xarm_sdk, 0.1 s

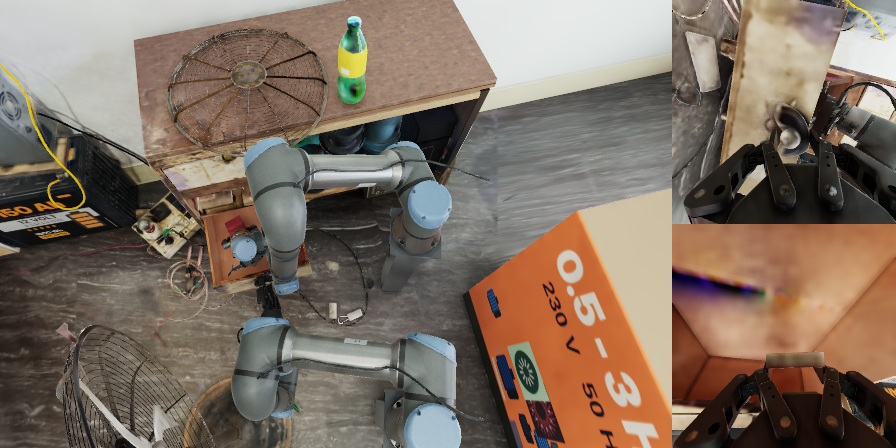R 633 -312 117, 33 -47 -82, 82 58 -1, 65. L 499 -126 131, 34 -93 -11, 29 0 96, 52. Camera 213 202 1499, 3 -39 -92, -100 -9 0
right.set_servo_cartesian([632.7, -312.4, 117.0, -179.6, 34.9, 125.5])
right.set_gripper_position(630)
left.set_servo_cartesian([498.8, -125.7, 130.7, 96.5, 15.9, 21.7])
left.set_gripper_position(508)

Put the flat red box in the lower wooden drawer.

right.set_servo_cartesian([646.9, -340.2, 83.4, -179.9, 35.0, 125.4])
right.set_gripper_position(233)
left.set_servo_cartesian([498.9, -125.8, 130.7, 96.6, 16.0, 21.7])
left.set_gripper_position(349)
